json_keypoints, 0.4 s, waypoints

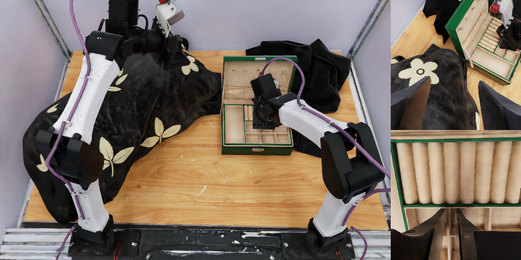R 374 -171 58, 48 0 -88, -3 -100 -2, 15. L 444 73 330, 40 -81 -42, -89 -45 1, 61. Camera -147 11 952, 49 3 -87, 1 -100 -3
{"right": {"points": [316.4, -171.9, 162.7, 375.0, -153.9, 58.0, 373.9, -189.1, 57.3]}, "left": {"points": [396.0, 171.1, 379.9, 408.3, 55.3, 330.4, 480.3, 91.4, 329.3]}}

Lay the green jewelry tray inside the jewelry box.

{"right": {"points": [310.5, -168.8, 205.3, 368.0, -152.9, 99.7, 366.8, -188.7, 99.7]}, "left": {"points": [396.2, 171.1, 379.6, 408.5, 55.2, 330.2, 480.4, 91.4, 329.0]}}
